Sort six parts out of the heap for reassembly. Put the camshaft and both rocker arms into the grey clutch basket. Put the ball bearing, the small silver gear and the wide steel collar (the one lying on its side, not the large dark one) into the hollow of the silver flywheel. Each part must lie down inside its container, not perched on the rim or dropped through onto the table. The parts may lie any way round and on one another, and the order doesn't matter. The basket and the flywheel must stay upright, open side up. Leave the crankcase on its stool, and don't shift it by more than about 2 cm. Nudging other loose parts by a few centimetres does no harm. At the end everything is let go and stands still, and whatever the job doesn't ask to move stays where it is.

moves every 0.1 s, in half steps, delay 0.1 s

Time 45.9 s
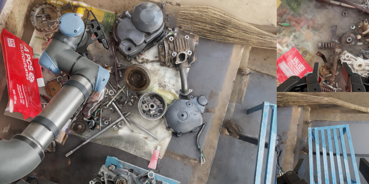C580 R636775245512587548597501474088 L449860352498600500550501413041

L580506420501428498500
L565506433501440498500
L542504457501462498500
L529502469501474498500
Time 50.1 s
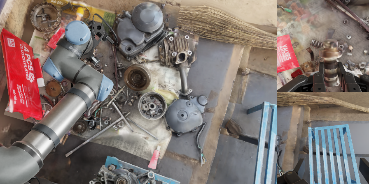C580 R636775245512587548597501474088 L449859352496600502570504429024

L392502604504538507490
L392502604504538507490
L392504604504540507490
L394504606504538507490
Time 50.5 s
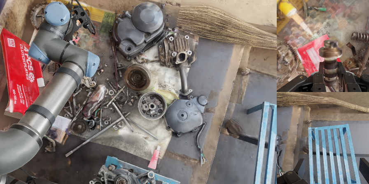C580 R636775245512587548597501474088 L429860371493600506551509414024

L400504598504536507490
L407502594504534507490
L423500575504528505490
L436500563503522503490
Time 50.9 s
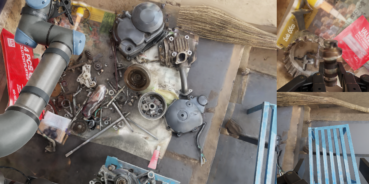C580 R636775245512587548597501474088 L411861388490599510529512405024

L459500540501514502490
L472500528501510502490
L489500511
L491498506
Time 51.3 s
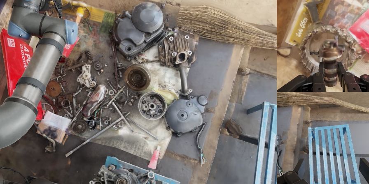C580 R636775245512587548597501474088 L404861394490599511520513403024

L499498504
L499498504
hold
L499498502
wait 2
L497518503
L495536505
L493554506
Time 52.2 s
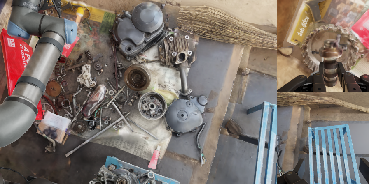C580 R636775245512587548597501474088 L403862396490599512520513403024

L493558504
L495544504
L496528501
L498510499
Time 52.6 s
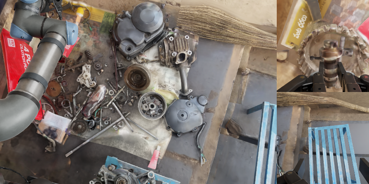C580 R636775245512587548597501474088 L402871397490599512520513403024

L499506498
hold
hold
hold
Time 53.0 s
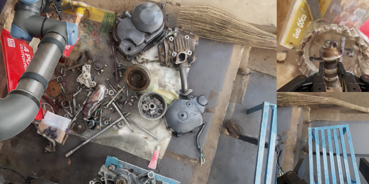C580 R636775245512587548597501474088 L402872397489599512520513403024

L500500500500500500514
L500498500500500500507
L500498500500500500507
hold
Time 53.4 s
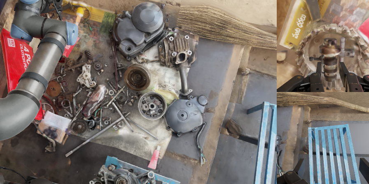C580 R636775245512587548597501474088 L402872397489599511520513403032

hold
hold
hold
L503476497500500500512
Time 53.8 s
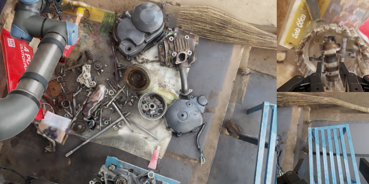C580 R636775245512587548597501474088 L402872397489599511520513403031

L505454495500500500512
L514414490502500499511
L519392486
L531396485
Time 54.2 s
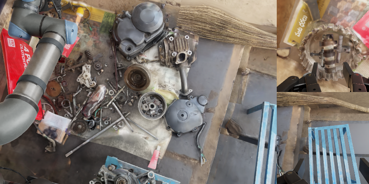C580 R636775245512587548597501474088 L404862395490599511520513403043

L535416484
L530448490
L519462493
L508484498
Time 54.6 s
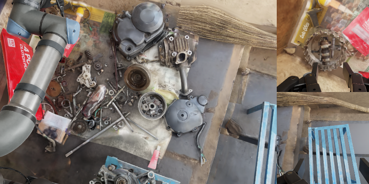C580 R636775245512587548597501474088 L409849392490599512520514403043

L504492499
hold
hold
hold
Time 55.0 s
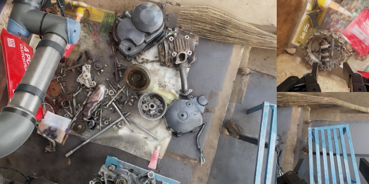C580 R636775245512587548597501474088 L410847392490599512520514403043

hold
hold
hold
hold
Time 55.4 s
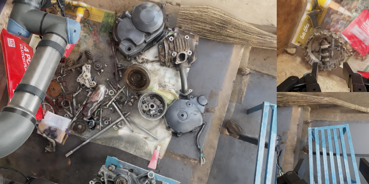C580 R636775245512587548597501474088 L410847392490599512520514403043

hold
hold
hold
hold
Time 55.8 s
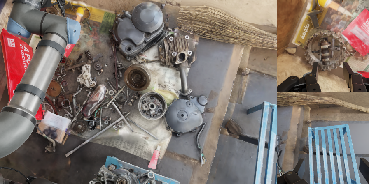C580 R636775245512587548597501474088 L410847392490599512520514403043

hold
hold
hold
hold
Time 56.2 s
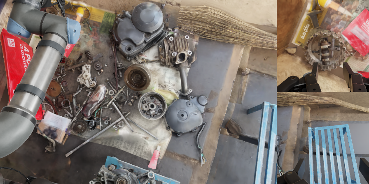C580 R636775245512587548597501474088 L410847392490599512520514403043

done
